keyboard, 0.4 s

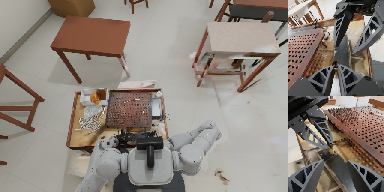R -55 1317 319, -77 47 43, 49 -1 87, 43. L -111 1314 331, 75 55 37, 24 30 -92, 12. Camera 1379, -2 89 46, 100 2 0

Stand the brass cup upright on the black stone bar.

R> x1 L> d12 f10 w1 k13 q9 l11 x12
